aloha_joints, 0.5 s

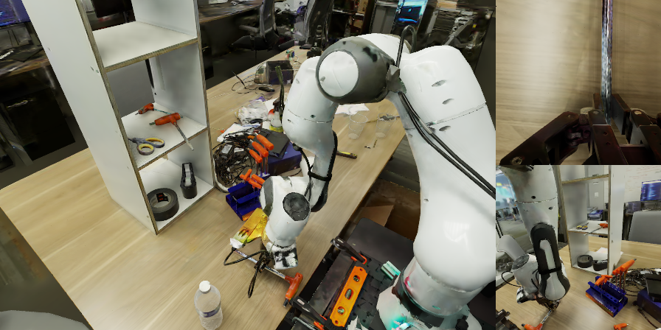R joints -16 41 14 -134 -146 171 -50, 388 59 19, 24 4 -97, 15 -99 0, 10. Camera 99 461 855, 50 -58 -65, -75 -66 0
[-0.276, 0.720, 0.239, -2.333, -2.543, 2.981, -0.871, 0.13]

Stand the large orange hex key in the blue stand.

[-0.271, 0.680, 0.233, -2.353, -2.531, 3.003, -0.879, 0.00]
